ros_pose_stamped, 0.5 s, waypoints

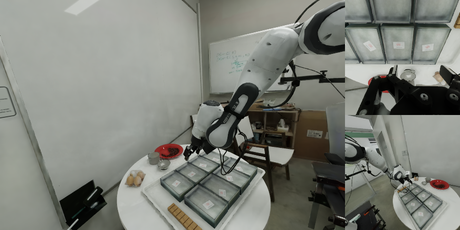R 718 -44 208, 38 -11 -92, 28 96 0, 88. Camera 400 572 628, 55 -80 -24, -83 -55 -9
pose: {position: {x: 0.7179, y: -0.0445, z: 0.2085}, orientation: {x: 0.139, y: 0.969, z: -0.027, w: 0.202}}
gripper: {position: 0.0878}

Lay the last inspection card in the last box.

pose: {position: {x: 0.7186, y: -0.0454, z: 0.2063}, orientation: {x: 0.137, y: 0.969, z: -0.029, w: 0.202}}
gripper: {position: 0.0877}
